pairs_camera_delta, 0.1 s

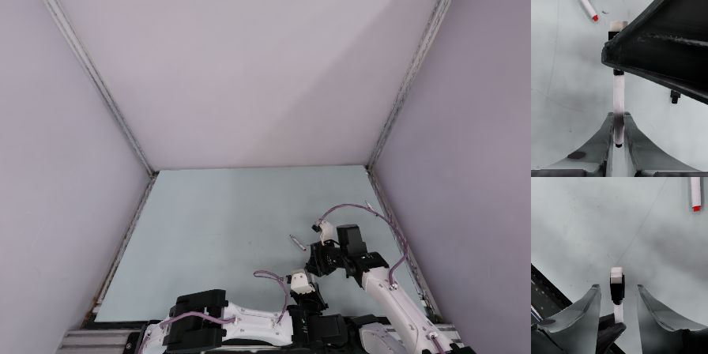R 154 296 757, -60 19 78, 77 -12 63, 34. L 160 357 741, 19 -45 87, 87 -34 -36, 8. Camera 864, -3 -67 -74

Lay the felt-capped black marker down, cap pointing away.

R: position x=+17 y=-6 z=-18 rotation rx=+0.5 ry=-0.1 rz=+0.0 grip=+1 | L: position x=+0 y=+0 z=+0 rotation rx=+0.0 ry=-0.1 rz=+0.1 grip=-8
